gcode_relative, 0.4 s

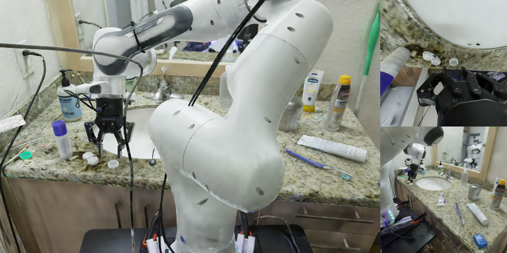R 316 248 41, -42 3 -91, -9 -100 1, 51. Camera -402 46 577, 85 -3 -53, -3 -100 0

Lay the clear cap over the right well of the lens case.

G91 G1 X-0.6 Y0.5 Z-0.3 A-0.2 B-12.3 C10.8 S50.3
